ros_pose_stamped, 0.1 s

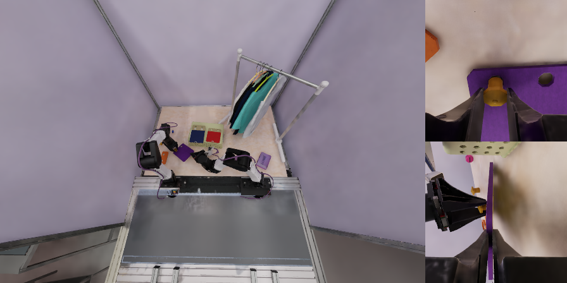R 213 177 54, 76 58 -30, -20 -24 -95, 6. L 261 327 34, 7 5 -100, 73 -69 1, 24. Camera -164 -15 962, 47 3 -88, 1 -100 -3
right_pose: {position: {x: 0.2132, y: 0.1767, z: 0.0537}, orientation: {x: -0.735, y: 0.332, z: -0.280, w: 0.520}}
right_gripper: {position: 0.0057}
left_pose: {position: {x: 0.2611, y: 0.3269, z: 0.0342}, orientation: {x: -0.917, y: -0.396, z: -0.041, w: 0.010}}
left_gripper: {position: 0.0245}

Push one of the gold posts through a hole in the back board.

right_pose: {position: {x: 0.2133, y: 0.1767, z: 0.0539}, orientation: {x: -0.736, y: 0.331, z: -0.280, w: 0.520}}
right_gripper: {position: 0.0000}
left_pose: {position: {x: 0.2568, y: 0.3237, z: 0.0285}, orientation: {x: -0.918, y: -0.392, z: 0.043, w: -0.030}}
left_gripper: {position: 0.0078}
